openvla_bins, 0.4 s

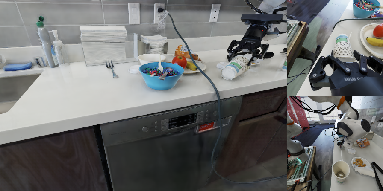R 430 -149 624, -49 87 1, -67 -38 64, 75. Camera 248, 0 -87 -50

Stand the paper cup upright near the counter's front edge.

115 116 112 164 150 89 217
